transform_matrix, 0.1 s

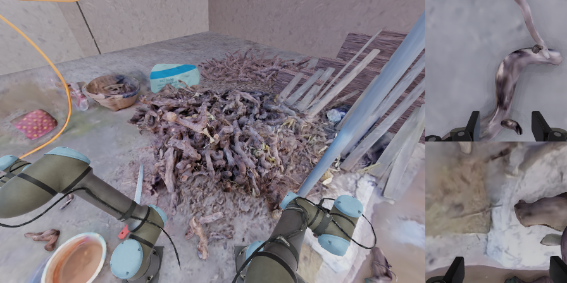R 87 -606 231, -7 -22 -97, 72 -69 10, 87. L 373 871 165, 6 -9 -99, -83 54 -10, 56. Camera -114 -67 1073, 70 0 -71, 0 -100 0
right matrix: 0.691 0.719 -0.069 0.087 0.693 -0.687 -0.219 -0.606 -0.205 0.104 -0.973 0.231; gripper: 0.087
left matrix: -0.550 -0.833 0.064 0.373 -0.834 0.544 -0.091 0.871 0.041 -0.104 -0.994 0.165; gripper: 0.056

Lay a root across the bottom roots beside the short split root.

right matrix: 0.878 0.475 -0.051 0.064 0.447 -0.855 -0.264 -0.678 -0.169 0.209 -0.963 0.210; gripper: 0.088
